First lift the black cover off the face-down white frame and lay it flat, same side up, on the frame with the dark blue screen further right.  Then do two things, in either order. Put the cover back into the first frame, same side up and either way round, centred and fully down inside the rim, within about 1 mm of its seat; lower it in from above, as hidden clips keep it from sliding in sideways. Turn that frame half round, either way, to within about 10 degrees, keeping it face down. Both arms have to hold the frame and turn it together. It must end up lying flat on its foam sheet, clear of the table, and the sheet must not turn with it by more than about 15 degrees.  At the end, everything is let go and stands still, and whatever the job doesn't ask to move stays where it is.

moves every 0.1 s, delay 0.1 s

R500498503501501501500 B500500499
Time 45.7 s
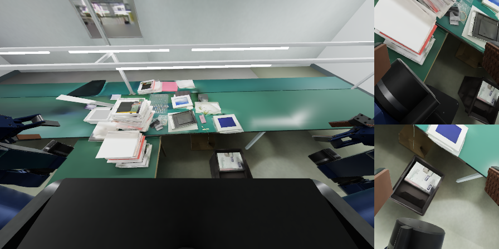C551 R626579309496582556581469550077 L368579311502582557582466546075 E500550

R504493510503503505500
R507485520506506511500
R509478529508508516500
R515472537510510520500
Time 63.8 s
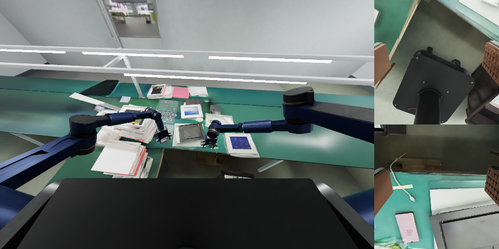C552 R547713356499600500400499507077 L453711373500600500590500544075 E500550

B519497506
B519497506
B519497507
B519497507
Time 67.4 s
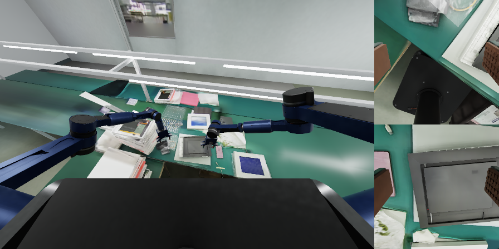C551 R542714355499600500400499503077 L447712369500600500588500547075 E500550

B520498507
B520498507
B520498507
B520498507
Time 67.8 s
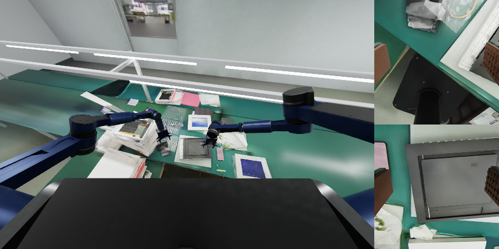C551 R549718356499600500400499503077 L453716370500600500588500547075 E500550

B519498506
B519498506
B519498507
B519499507
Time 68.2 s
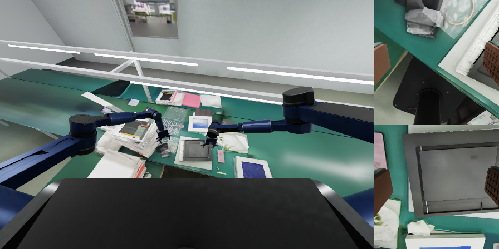C552 R544713355499600500400499504077 L449711370500600500589500546075 E500550

B520499507
B520499507
B520498507
B520498506
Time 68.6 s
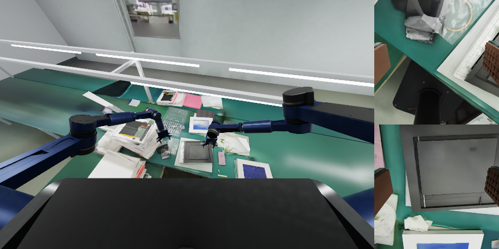C551 R543713355499600500400499503077 L448711369500600500588500547075 E500550

B520498506
B519498507
B519498507
B514499505
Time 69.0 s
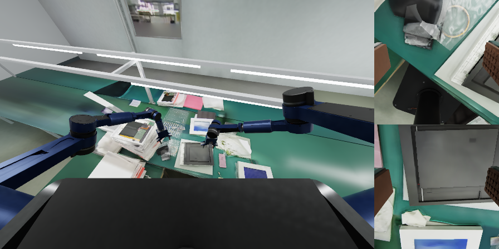C551 R548712355499600500400499503077 L452710369500600500588500547075 E500550

B510500503
B505500502
hold
hold
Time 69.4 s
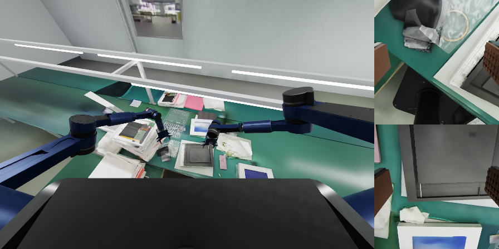C551 R545714353499600500400499505077 L451712369500600500589500545075 E500550

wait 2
R502505503 L501504503
R504509506 L503508506
R505511506 L504508507
R504511506 L505509505500499500500
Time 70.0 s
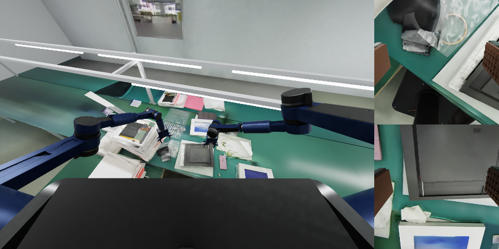C551 R548716355500600500400500505077 L451714372500600501589500545075 E500550

R504511506 L504510506
R504511506 L505509506
R504511506 L503509506
R503509504 L503508503
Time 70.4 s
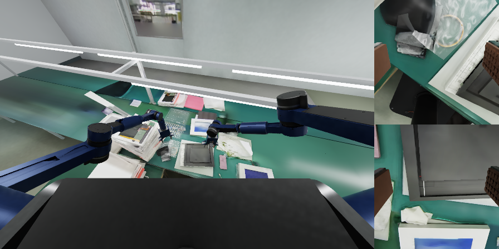C551 R549720357499600500400499505077 L454717374500600500589500545075 E500550

R503509504 L502507504
R504510506 L502508507
R505513507 L504511507
R505514507 L504512507
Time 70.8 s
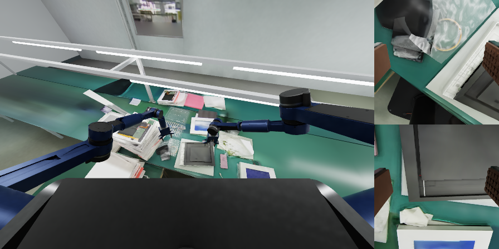C551 R549720362499600500400499504077 L452715377500600501588500547075 E500550

R505513508 L504511508
R505513508 L504511507500499500500
R505513507500499499500 L504511507
R503509504 L503508505
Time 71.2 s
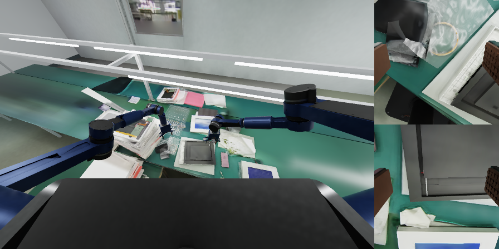C551 R553712363500600500400500504077 L456707379500600500588500547075 E500550

R503509505 L502508505
R504510506 L503509506
R505513507 L504511507
R505514507 L505511507
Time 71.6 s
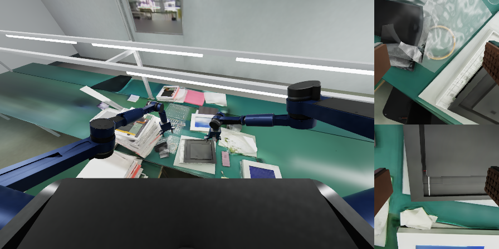C552 R555714368500600500400500504077 L458708384500600501588500547075 E500550

R505513508 L504512507
R505513507 L504512507
R505513508 L504511508
R503509504 L502507505
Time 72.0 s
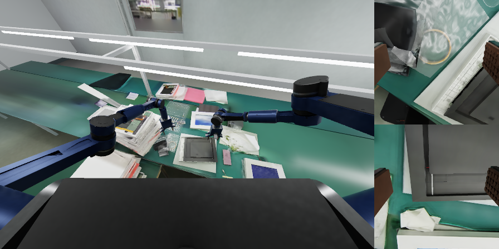C551 R558705367500600500400500503077 L460698382500600501588499548075 E500550

R503509504 L502508505
R504510506 L503509506
R505513508 L504511507499499500500
R505513508 L504511508
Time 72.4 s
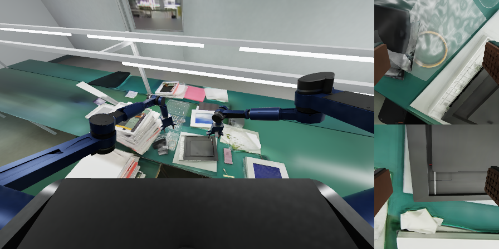C551 R560694375500600500400500503077 L463687389501600501588499548075 E500550

R505514507 L504512508
R505514507 L504512508
R505513507 L504511507500500500500
R502508504 L503508505498500501500
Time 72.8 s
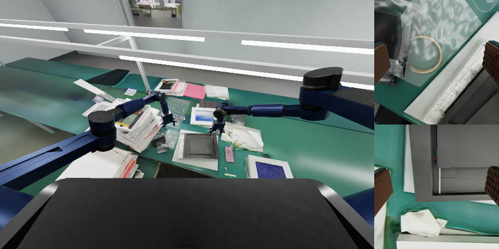C552 R564699372500600500400500503077 L466691387501600502588498547075 E500550

R500504502 L501505503
R503508504 L502507505
R505512507 L504510507
R504512507 L504511507
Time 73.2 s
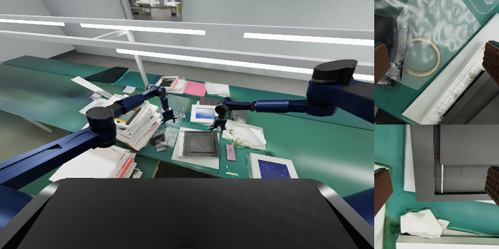C552 R562693375500600500400500503077 L464684390501600501588499547075 E500550

R504512506500499500500 L503511507
R504512506 L503510507
R504510506 L503509506
R503509505 L503508506498499501500
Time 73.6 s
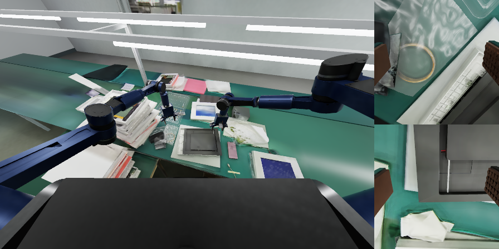C550 R563681378500600500400500504077 L465672394501600501589498546075 E500550

R503509505 L503508506
R502508504 L503507506
R502507503 L502506504
R502506503 L501504503
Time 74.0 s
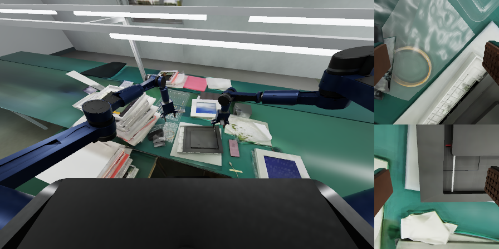C551 R561674381500600500400500502077 L463664396501600501588499548075 E500550

R502506503 L501503502
R502506503 L500503502
R502506503 L500502501
R501506503 L501502501
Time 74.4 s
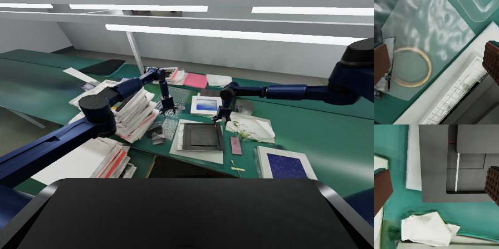C552 R566665381500600500400500501077 L467653395500600500587500549075 E500550

R500504502
R501503502
R501503501 L500498500
R501503501
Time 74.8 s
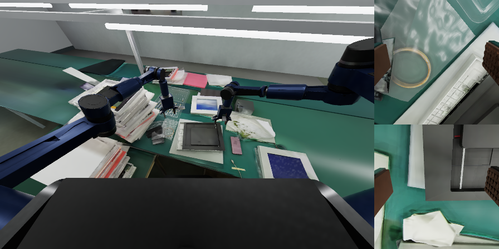C551 R567665383501600500400501505077 L467653398500600500589500547075 E500550

R501503501
R501503501
R501502501
R500502501
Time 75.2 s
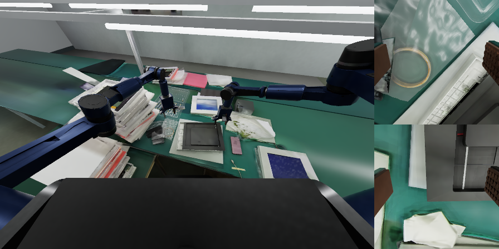C551 R567666383501600500400501505077 L467653398500600500589500547075 E500550

R500503501
R501503501
R501502501
R501502501
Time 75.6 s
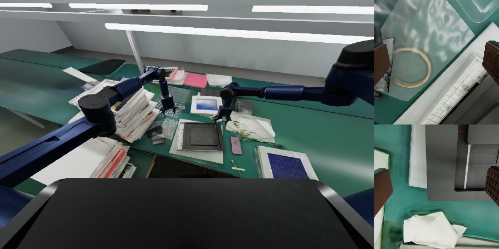C551 R568667384501600500400501505077 L467653398500600500589500547075 E500550

R501503501
R500503500
R500501500
hold
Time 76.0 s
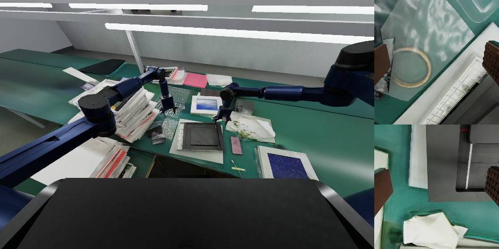C551 R568668384501600500400501504077 L467653398500600500589500547075 E500550

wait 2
R499502500500500500470
R499503500500500500470
R499502500500500500479
R499502501
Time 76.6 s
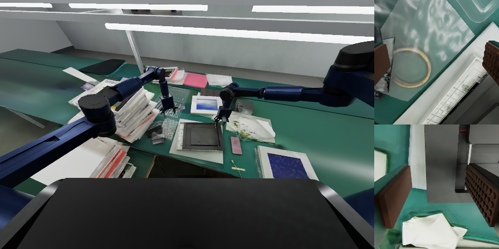C551 R567668384501600500400501505044 L467653398500600500589500547075 E500550

R499503500
R498503500
R498502500
R498502500
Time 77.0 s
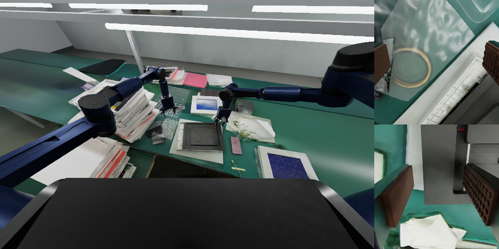C551 R567669384501600500400501505045 L467653398500600500589500547075 E500550

R499502500
R499503500
R500503500
R500503500
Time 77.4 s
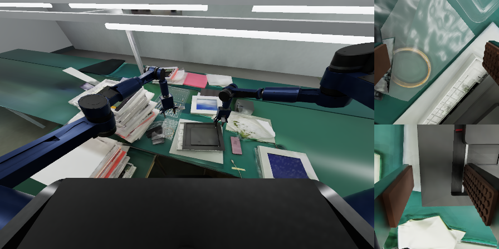C551 R566670384500600500400500505045 L467653398500600500589500547075 E500550

R500503500
R500503500
R500503500
R500500500
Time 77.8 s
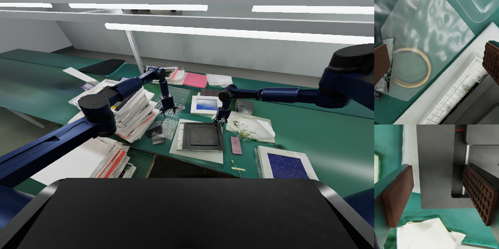C551 R566671384500600500400501504046 L467653398500600500589500546075 E500550

R500500500
hold
R500500500
R500499499
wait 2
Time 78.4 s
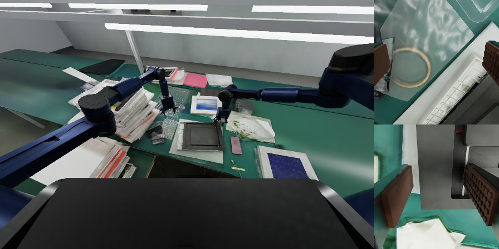C551 R566671384500600500400500504046 L467653398500600500589500547075 E500550

hold
hold
R500498500500500500460
R501496500500500500460
R501498501500500500466
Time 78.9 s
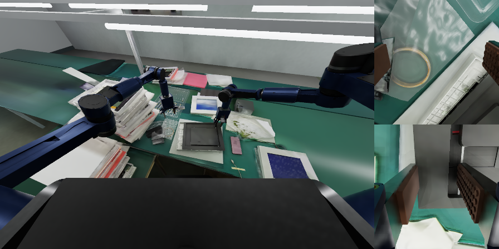C551 R566670384501600500400501504026 L467653398500600500589500547075 E500550

R500500501500500500475
R500486499500500500475
R500471499500500500475
R517468494
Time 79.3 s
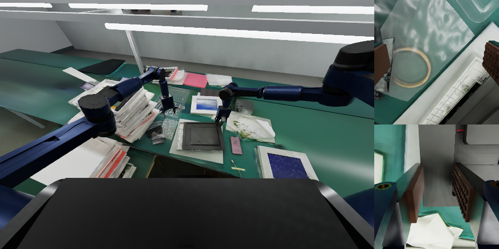C551 R566664384501600500400501504026 L467653398500600500589500547075 E500550

R533472485
R540472483
R540473483
R540473482
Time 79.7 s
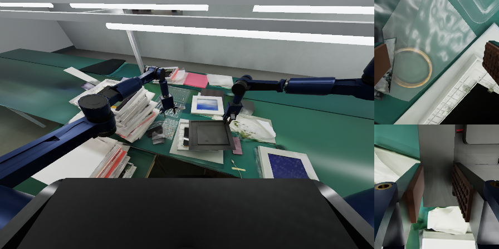C551 R581652376501600500400501504026 L467653398500600500589500546075 E500550

R539473482
R539473483
R539473482
R539473482
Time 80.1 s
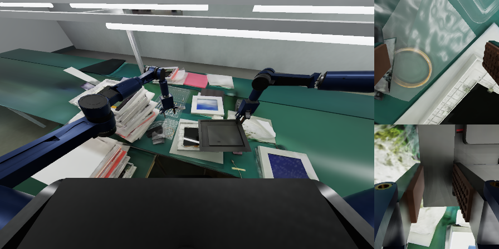C551 R597640367501600500400501504026 L467653398500600500589500547075 E500550

R539473482
R540473483
R539473482
R539473482
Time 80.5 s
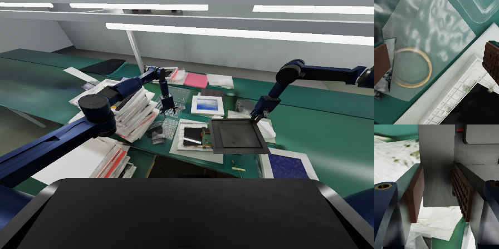C551 R614628358501600500400501504026 L467653398500600500589500547075 E500550

R538473482
R539473482
R538473482
R539473482
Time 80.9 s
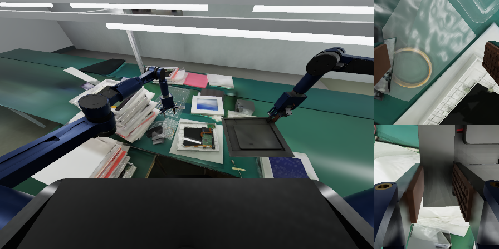C551 R630617350501600500400501504026 L467653398500600500589500547075 E500550

R539474482
R522485490
R505496498
hold
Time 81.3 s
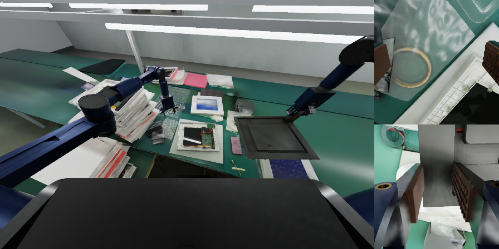C551 R641610344501600500400501505026 L467653398500600500589500546075 E500550

hold
hold
R501504500500500501490
R502513498498500503490
R504525494496500505490
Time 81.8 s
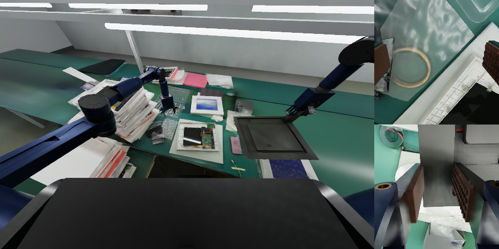C551 R640612344499600499400499504026 L467653398500600500589500547075 E500550

R508535492496500507490
R515544488496502508490
R522549485496504508490
R530552483497504506490
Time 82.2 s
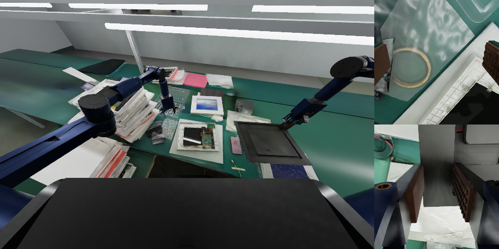C551 R645630341486599494401486506026 L467653398500600500589500547075 E500550

R538553479498505504490
R548553473499507502490
R557549470500507499490
R562543468501506496490
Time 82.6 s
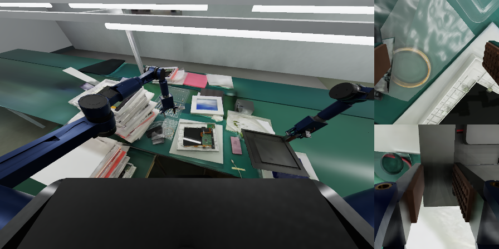C551 R664652331481598496403482514026 L467653398500600500589500547075 E500550

R564537465501506494490
R562528465501505493490
R554520468500504493490
R542514474500503494490
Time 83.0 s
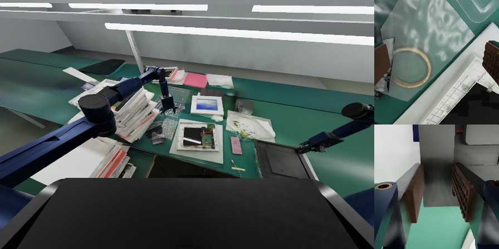C551 R689664318490600499403490521026 L467653398500600500589500546075 E500550

R525508483500501496490
R509503493
R502501498
R500500500
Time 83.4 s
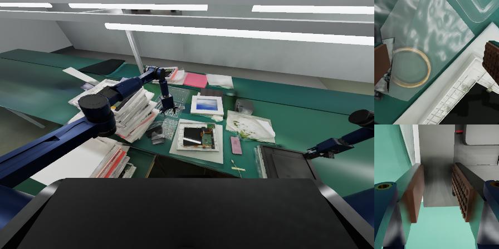C551 R695666314493600500403494522026 L467653398500600500589500547075 E500550

R500500500
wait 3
R500505500
R500509500
R500508500
R500507499
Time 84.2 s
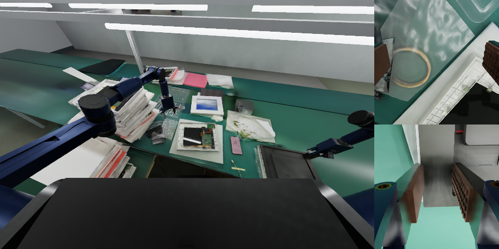C551 R695668314494600500403494522026 L467653398500600500589500547075 E500550

R500506499
R501504500
R500502500500500500522
R500500500500500500522
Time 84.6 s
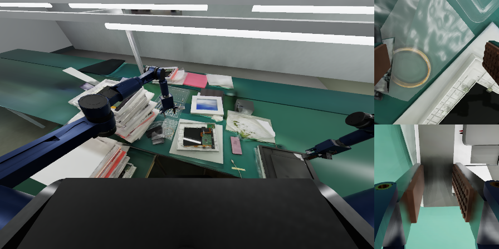C551 R695670314494600500403494522026 L467653398500600500589500547075 E500550

R500500500500500500519
hold
hold
hold
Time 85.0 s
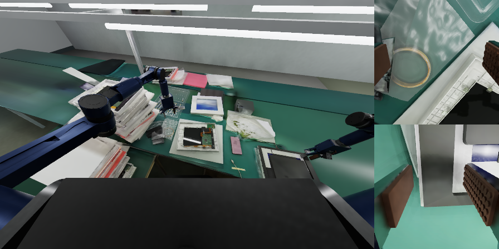C551 R695670314494600500403494522046 L467653398500600500589500547075 E500550

hold
R500486500
R500471500
R481468503500500500529
R462470505500500500529
R456470508501500500519
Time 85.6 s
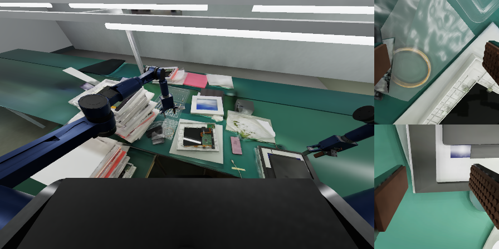C551 R687657314493600499403494522071 L467653398500600500589500547075 E500550

R454471506
R454470507
R455471507
R453471508
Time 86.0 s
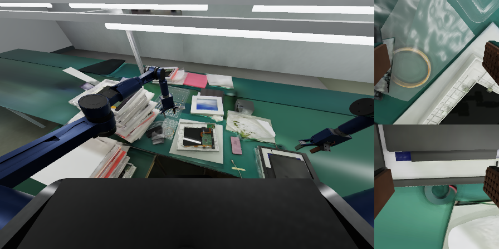C551 R667645317494600499403494523075 L467653398500600500589500547075 E500550

R454471506
R454472506
R454472507
R454471507
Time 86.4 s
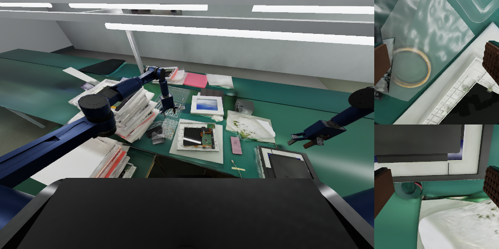C551 R648632319494600499403494523075 L467653398500600500589500547075 E500550

R453470509
R473483506
R493496505
hold
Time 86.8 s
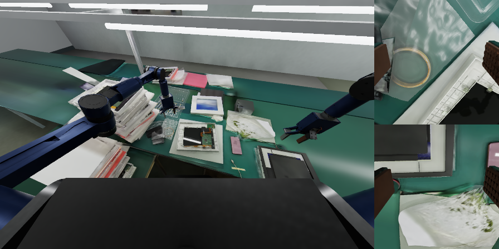C551 R636624320494600499403494522075 L467653398500600500589500547075 E500550

hold
R499501501500499500500
R498504504500495499500
R495507509500491498500
R491511513499487497500
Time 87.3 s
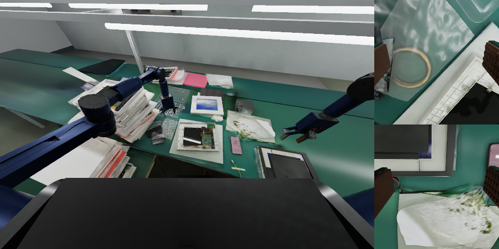C551 R636626322496600499401496515075 L467653398500600500589500547075 E500550

R486515517498482496500
R480518519498479496500
R475521521499476496500
R468524521499473496500
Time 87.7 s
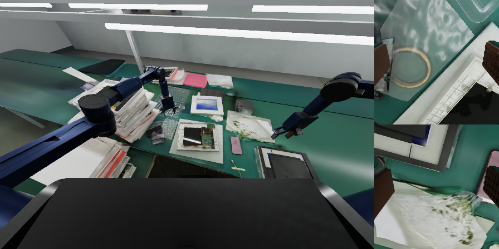C551 R629633331503600497401502484075 L467653398500600500589500547075 E500550

R459528520498471497500
R452531519498470498500
R446532515498469498500
R439533510499469499500
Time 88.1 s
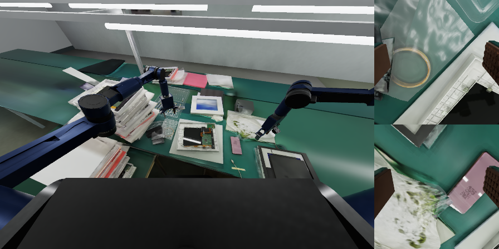C551 R611645340509600498418506443075 L467653398500600500589500547075 E500550

R433534505499469500500
R431533498499469501500
R429530492499470502500
R429528486499472502500
